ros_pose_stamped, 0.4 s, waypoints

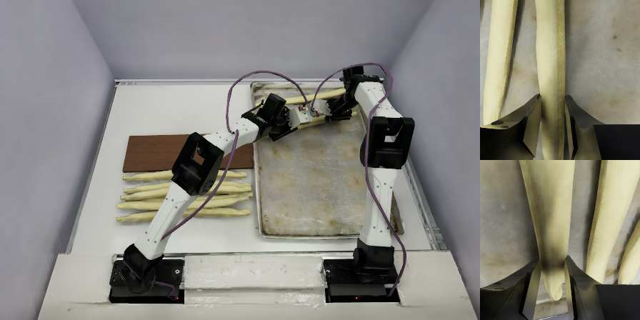R 562 -336 23, 24 21 -95, 94 20 28, 27. L 497 -124 27, 44 -63 -64, -90 -33 -29, 26. Camera -109 45 859, 50 -1 -87, -1 -100 1
right_pose: {position: {x: 0.5624, y: -0.3361, z: 0.0225}, orientation: {x: 0.611, y: 0.775, z: 0.161, w: 0.029}}
right_gripper: {position: 0.0266}
left_pose: {position: {x: 0.4975, y: -0.1244, z: 0.0271}, orientation: {x: 0.706, y: -0.568, z: 0.406, w: 0.119}}
left_gripper: {position: 0.0262}

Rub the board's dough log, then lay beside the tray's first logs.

right_pose: {position: {x: 0.5481, y: -0.3381, z: 0.0929}, orientation: {x: 0.610, y: 0.775, z: 0.161, w: 0.032}}
right_gripper: {position: 0.0116}
left_pose: {position: {x: 0.4844, y: -0.1232, z: 0.0660}, orientation: {x: 0.717, y: -0.565, z: 0.389, w: 0.123}}
left_gripper: {position: 0.0122}
